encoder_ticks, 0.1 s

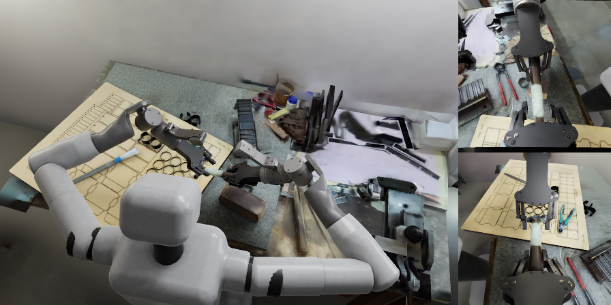R joints 59 76 -55 -122 62 34 46, 336 -76 178, 12 83 -55, 99 -15 -1, 25. L joints -88 49 78 -105 -58 36 -58, 349 -7 181, -14 -76 -64, -98 19 0, 43. Camera -220 -187 1194, 53 10 -84, 20 -98 0
2714,2913,1423,660,2754,2430,2569,25,1050,2603,2939,849,1391,2455,1383,43

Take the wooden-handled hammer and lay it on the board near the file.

2714,2913,1423,660,2754,2430,2569,0,1060,2606,2946,847,1397,2448,1388,43
